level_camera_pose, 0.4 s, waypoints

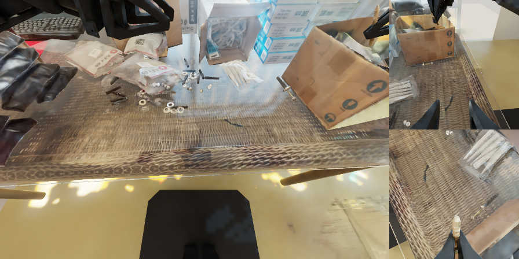R 322 111 270, -51 84 19, 43 6 90, 3. L -45 82 240, 96 26 -10, -10 -2 -99, 29. Base. Camera 332, 0 86 50, 100 0 0
R581528317449584519543506590003 L489521310596526490490498401029 B500500500

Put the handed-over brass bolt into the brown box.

R601528322471595514552503585000 L480520309593536493493500400030
